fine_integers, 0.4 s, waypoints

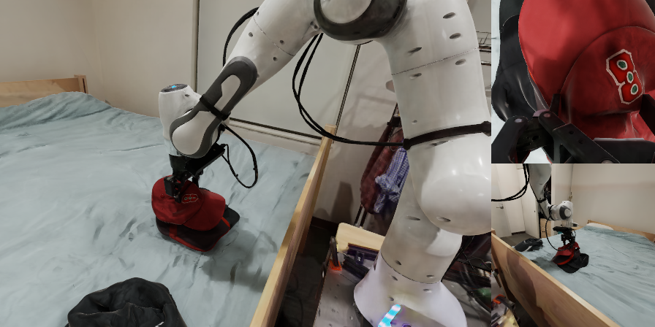R 602 -63 121, 1 -16 -99, 8 98 -16, 79. Camera 163 505 573, 36 -83 -42, -89 -44 10
60169,-6255,12066,1191,31132,-2555,7858

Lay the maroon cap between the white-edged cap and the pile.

62055,-4501,18064,1165,31245,-2500,3915
